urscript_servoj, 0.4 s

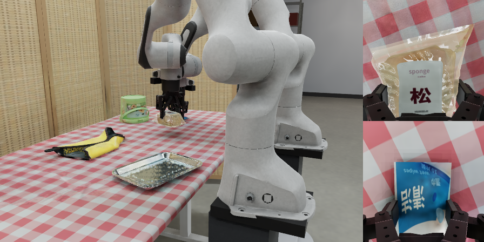R joints -19 31 -1 -122 1 154 47, 537 -442 19, 1 0 -100, -92 39 -1, 52. L joints -24 37 -24 -105 24 138 -86, 456 -216 81, 4 0 -100, -34 -94 -1, 73. Camera -181 968 385, 43 -87 -24, -90 -44 -1
servoj([-0.3286, 0.5489, -0.0162, -2.1283, 0.0186, 2.6843, 0.8261]) # right
rq_move(99) # right
servoj([-0.4156, 0.6429, -0.4186, -1.8265, 0.4110, 2.4102, -1.5013]) # left
rq_move(36) # left

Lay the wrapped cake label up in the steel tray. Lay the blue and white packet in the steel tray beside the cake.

servoj([-0.3280, 0.4290, -0.0176, -2.1586, 0.0136, 2.5911, 0.8289]) # right
rq_move(218) # right
